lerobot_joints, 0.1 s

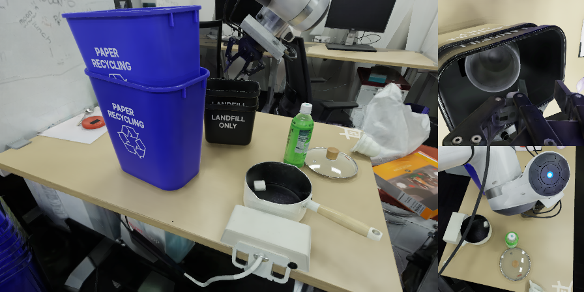R joints 1 39 -6 -82 41 144 22, 832 -15 253, 49 29 -82, 67 48 57, 37. Camera 258 506 468, 65 -54 -54, -63 -78 2
{"j1.pos": 0.6, "j2.pos": 39.1, "j3.pos": -6.4, "j4.pos": -82.1, "j5.pos": 41.4, "j6.pos": 143.5, "j7.pos": 21.9, "grip.pos": 42}

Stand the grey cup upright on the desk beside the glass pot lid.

{"j1.pos": 0.4, "j2.pos": 42.7, "j3.pos": -5.3, "j4.pos": -79.8, "j5.pos": 42.4, "j6.pos": 145.6, "j7.pos": 20.9, "grip.pos": 42}
